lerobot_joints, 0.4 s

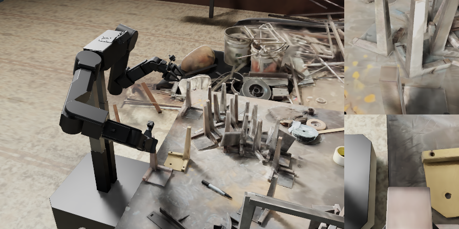R joints -71 68 91 -82 -37 64 -8, 375 -313 150, 3 73 -68, 100 -3 0, 21. L joints -16 -5 17 140 15 -6 -59, 308 267 209, 91 2 -41, 2 -100 0, 63. Camera 923 -1520 1234, -29 77 -56, 94 35 0
{"right_j1.pos": -70.7, "right_j2.pos": 68.0, "right_j3.pos": 90.6, "right_j4.pos": -81.6, "right_j5.pos": -37.4, "right_j6.pos": 64.3, "right_j7.pos": -7.7, "right_grip.pos": 21, "left_j1.pos": -16.5, "left_j2.pos": -4.6, "left_j3.pos": 16.9, "left_j4.pos": 140.3, "left_j5.pos": 15.5, "left_j6.pos": -6.4, "left_j7.pos": -59.5, "left_grip.pos": 63}

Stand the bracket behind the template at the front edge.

{"right_j1.pos": -69.8, "right_j2.pos": 67.5, "right_j3.pos": 90.7, "right_j4.pos": -82.0, "right_j5.pos": -37.7, "right_j6.pos": 63.0, "right_j7.pos": -7.3, "right_grip.pos": 64, "left_j1.pos": -16.5, "left_j2.pos": -4.6, "left_j3.pos": 16.9, "left_j4.pos": 140.3, "left_j5.pos": 15.5, "left_j6.pos": -6.4, "left_j7.pos": -59.5, "left_grip.pos": 64}
